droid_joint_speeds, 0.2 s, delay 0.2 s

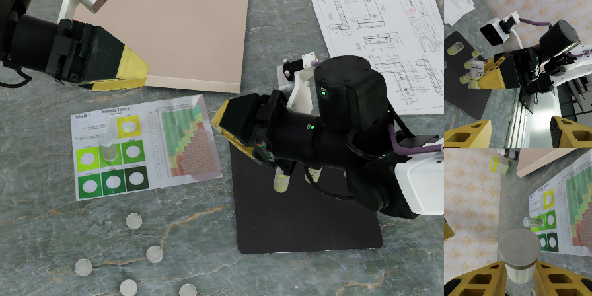R joints 35 89 37 28 -26 65, 301 -7 135, 42 83 -37, 5 -43 -90, 19. L joints -5 102 82 -66 76 28, 305 93 231, -14 -96 -25, -54 -13 83, 44. Camera -112 2 711, 55 -1 -83, 0 -100 1

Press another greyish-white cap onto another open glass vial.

[0.01, 0.00, 0.01, -0.03, 0.02, 0.54, 1.00, 0.12, -0.52, -0.58, 0.11, -0.34, 0.59, 0.54]
